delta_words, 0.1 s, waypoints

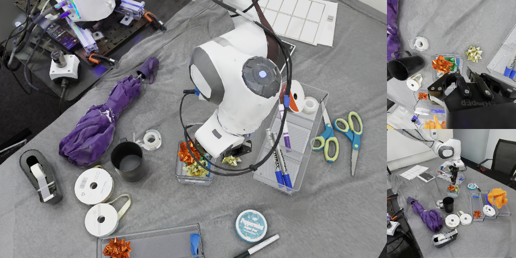R 54 747 314, -15 99 2, 98 15 -8, 26. Camera 847, 0 89 46, 100 0 0

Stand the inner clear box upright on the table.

R down 3 ccw 1 tipright 2 open 1
